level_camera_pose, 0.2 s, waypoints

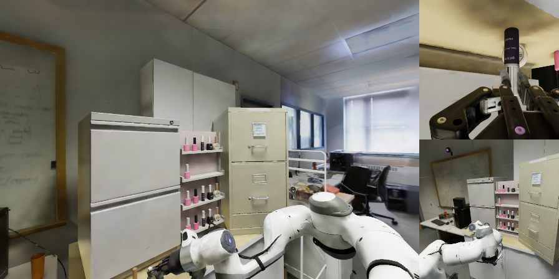R -230 504 647, -82 50 28, -32 0 -95, 16. Camera 573, 0 -1 100, 100 1 0
R442626412418550528468500405016

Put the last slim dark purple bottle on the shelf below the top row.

R444620413418550528468500405000
